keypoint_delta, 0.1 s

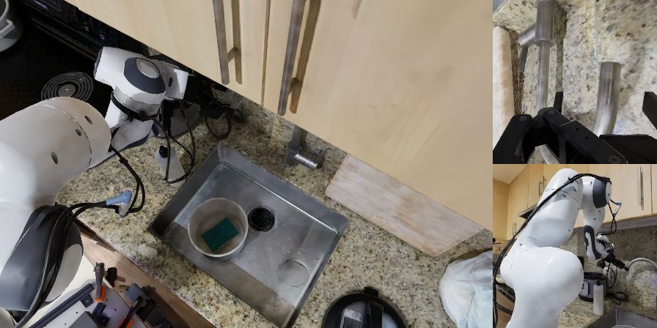R -49 712 561, 79 60 16, -21 2 98, 80. Camera 1135, 0 89 45, 100 0 0

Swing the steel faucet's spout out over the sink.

R530524524502497502504493502
